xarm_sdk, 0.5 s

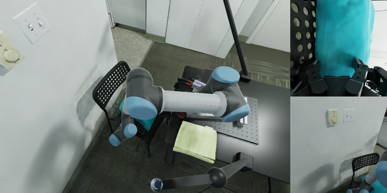R 425 151 -242, -12 -89 -44, -5 -44 90, 63. Camera 177 589 849, 20 -49 -85, -93 -38 0
arm.set_servo_cartesian([424.6, 150.6, -241.6, 116.1, 0.4, -7.4])
arm.set_gripper_position(632)

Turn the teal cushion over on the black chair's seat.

arm.set_servo_cartesian([417.5, 139.9, -177.9, 127.9, 0.4, -7.4])
arm.set_gripper_position(207)
